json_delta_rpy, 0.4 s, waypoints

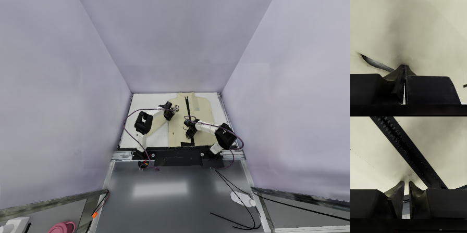R 162 -110 31, 4 2 -100, -61 -79 -4, 7. L 364 75 26, 17 -34 -92, -79 -61 8, 0. Camera -153 16 959, 51 0 -86, -1 -100 -1

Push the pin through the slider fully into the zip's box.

{"right": {"position": {"x": -2.7, "y": -1.9, "z": -0.1}, "rotation": {"roll": -0.2, "pitch": 1.5, "yaw": 1.5}, "grip": 0.21}, "left": {"position": {"x": 9.4, "y": 9.3, "z": -8.8}, "rotation": {"roll": 3.0, "pitch": -2.0, "yaw": 0.4}}}
